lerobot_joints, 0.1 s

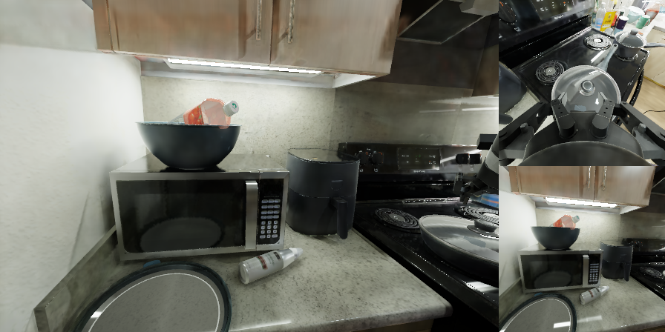R joints -229 -108 142 -166 -103 12, 339 -271 244, 25 -64 -73, -92 -40 3, 66. Camera 178 456 417, 88 -43 -22, -43 -90 3
{"j1.pos": -228.8, "j2.pos": -107.9, "j3.pos": 142.5, "j4.pos": -166.5, "j5.pos": -103.4, "j6.pos": 11.7, "grip.pos": 78}

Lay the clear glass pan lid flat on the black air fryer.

{"j1.pos": -230.3, "j2.pos": -91.9, "j3.pos": 146.5, "j4.pos": -195.1, "j5.pos": -107.2, "j6.pos": 13.7, "grip.pos": 78}
